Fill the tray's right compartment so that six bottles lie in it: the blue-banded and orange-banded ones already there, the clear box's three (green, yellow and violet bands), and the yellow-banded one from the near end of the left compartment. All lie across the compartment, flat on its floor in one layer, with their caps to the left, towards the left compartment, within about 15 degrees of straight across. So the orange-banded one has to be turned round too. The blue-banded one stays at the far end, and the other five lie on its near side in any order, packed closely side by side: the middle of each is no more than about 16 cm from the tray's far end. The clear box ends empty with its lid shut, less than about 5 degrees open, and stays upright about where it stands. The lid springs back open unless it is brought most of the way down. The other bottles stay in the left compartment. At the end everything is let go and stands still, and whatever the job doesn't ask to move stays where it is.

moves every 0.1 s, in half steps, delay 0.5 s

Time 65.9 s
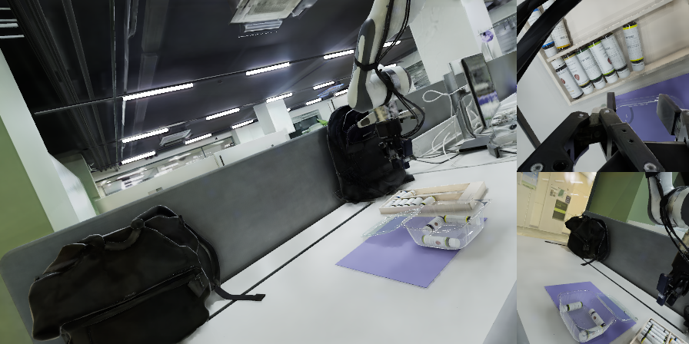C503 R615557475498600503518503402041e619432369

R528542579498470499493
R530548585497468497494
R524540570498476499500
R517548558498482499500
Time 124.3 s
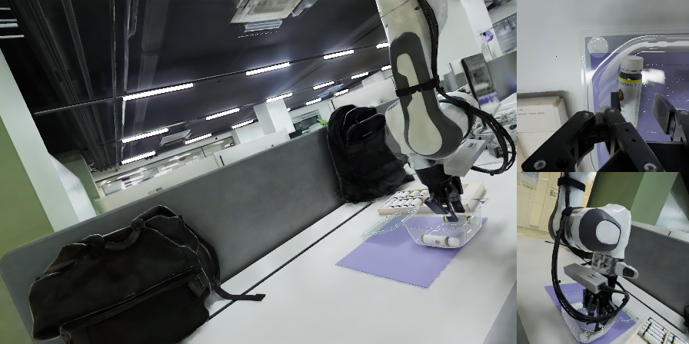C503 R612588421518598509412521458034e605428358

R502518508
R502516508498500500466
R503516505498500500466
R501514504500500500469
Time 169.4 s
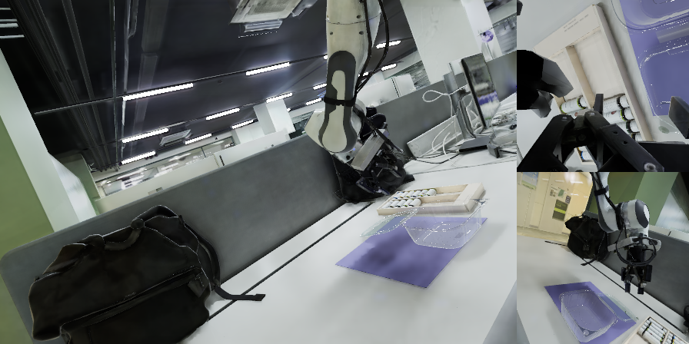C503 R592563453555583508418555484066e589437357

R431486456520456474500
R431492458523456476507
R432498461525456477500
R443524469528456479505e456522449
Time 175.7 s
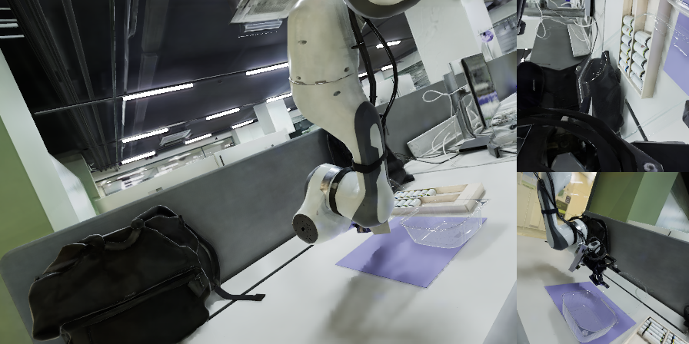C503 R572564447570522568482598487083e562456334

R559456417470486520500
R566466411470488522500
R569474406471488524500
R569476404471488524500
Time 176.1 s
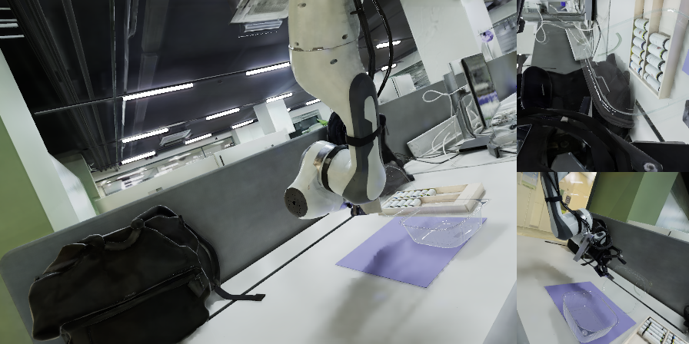C503 R574552447569527567478596484083e568446333

R563496408473490523500
R557514413473490525500
R550532419473490523500
R547544426475490523500
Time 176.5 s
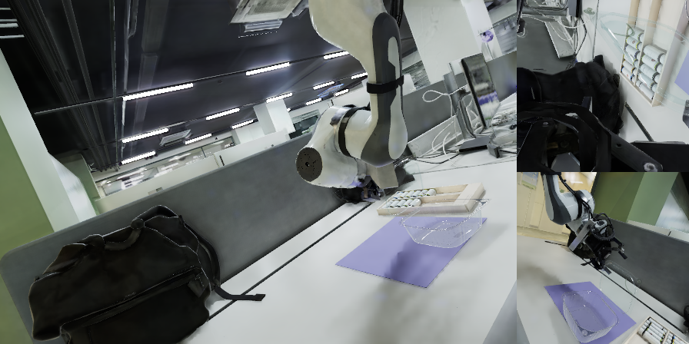C503 R583546438561541567471591470083e585427331

R540550438478494520500
R533554452482498517500
R528556464485500514500
R524558471488500511500
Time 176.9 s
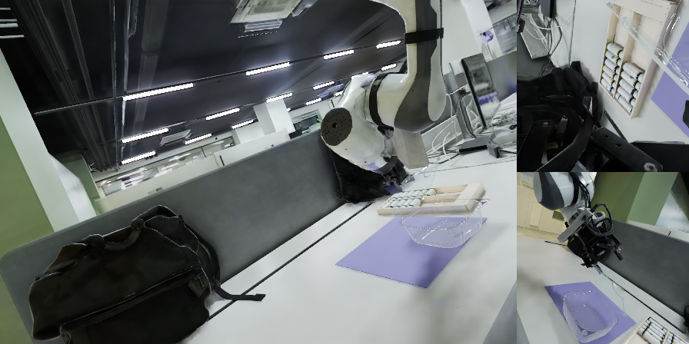C503 R592547427553555564465583457083e602417330

R511508477485504514500
R501460481481510515500
R490416484476512520500
R484386477471512524500
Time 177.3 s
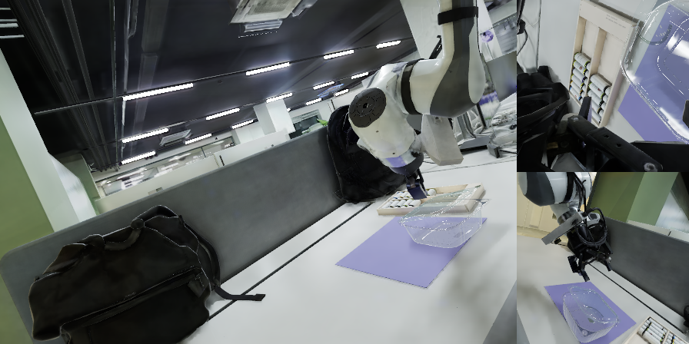C503 R597556417545567559460575447083e609414331

R489372472468512527500
R493368463466512527500e728496457
R501406465472506521500e668504462
R507440471483502513500
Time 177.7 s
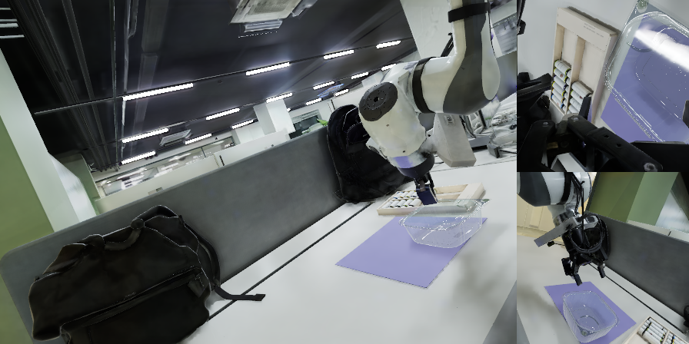C503 R597557414542573553454568443083e617413331

R513472476489500505500
R514492480491500498500
R511496487493500496500
R511496493494500493500
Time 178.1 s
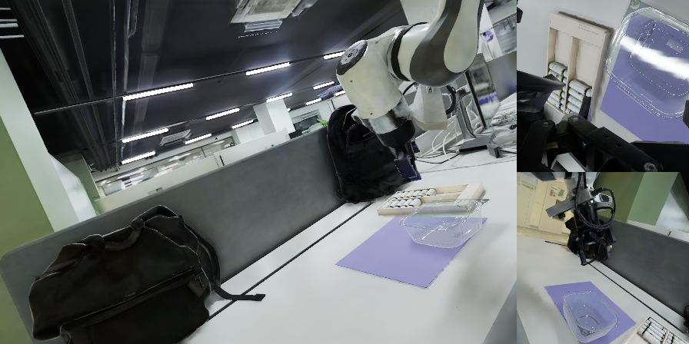C503 R593540412535584541442554439083e639410328

R510494498497500495500
R507494502
R505494503
R501496504
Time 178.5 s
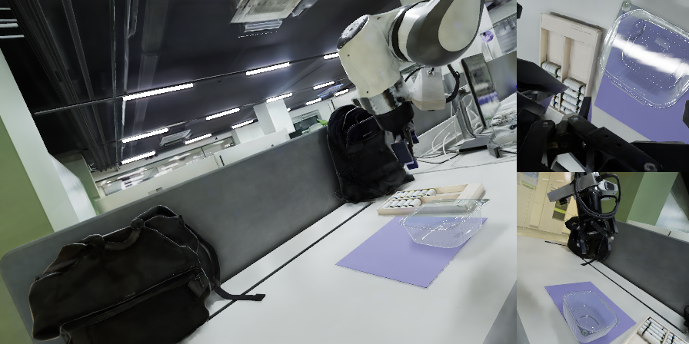C503 R593538410531587539440550437083e649411325

R499496504
R497496505
R499496504
R499498502
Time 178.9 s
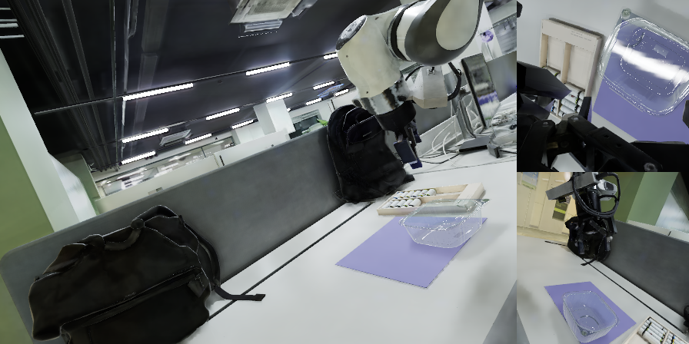C503 R594538409533587537441550436083e649411325

hold
hold
hold
hold
hold
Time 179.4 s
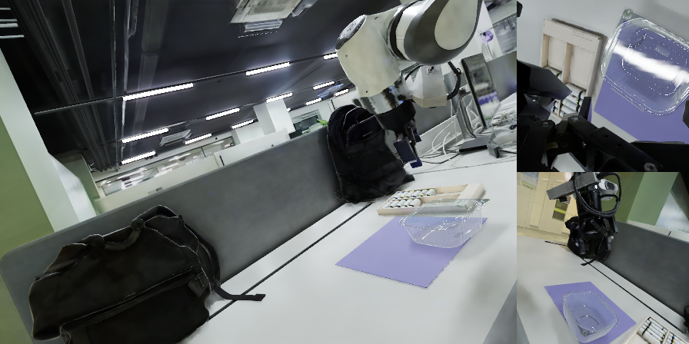C503 R595537409534587537441550436083e649411325

hold
hold
hold
hold
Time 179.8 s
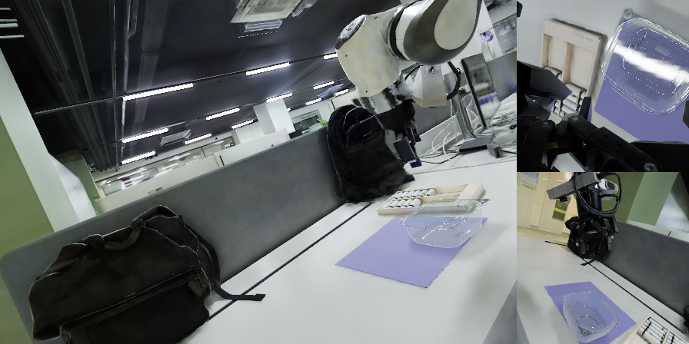C503 R595537409534587537441550436083e649411325

hold
hold
hold
hold
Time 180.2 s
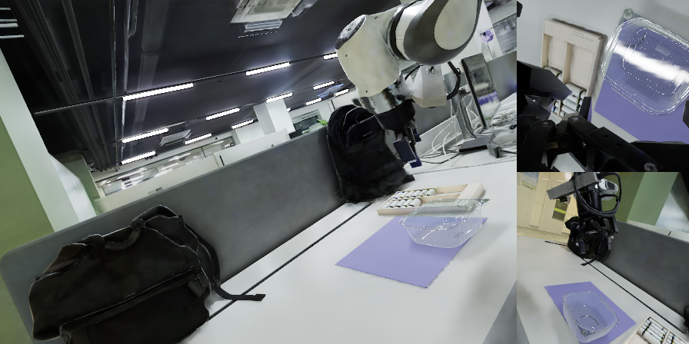C503 R595537409534587537441550436083e649411325

done
